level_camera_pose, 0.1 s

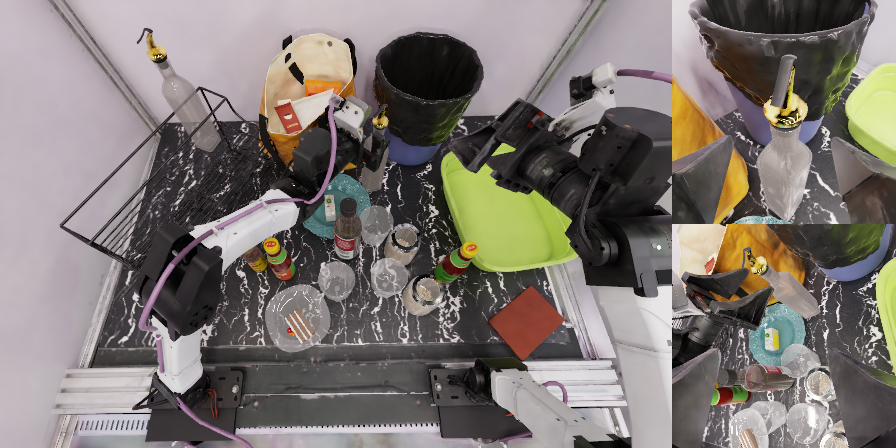R 217 396 315, -28 35 90, 85 53 6, 86. L 67 535 481, 64 0 77, 77 0 -64, 83. Camera 780, -2 90 43, 100 2 0
R554599329472535590585553506086 L517634370564500577577500436083

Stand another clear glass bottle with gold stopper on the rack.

L522638375566502575575499434057
